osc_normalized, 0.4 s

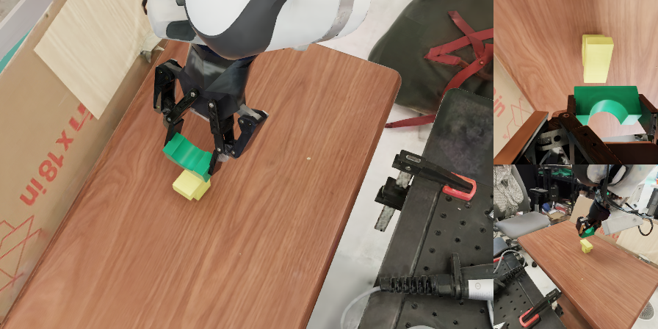R 592 13 103, 7 46 -88, -99 14 0, 61. Camera 356 350 863, 20 -41 -89, -90 -44 0

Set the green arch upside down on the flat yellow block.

[0.002, -0.024, -0.075, 0.080, -0.007, -0.003, 0.52]
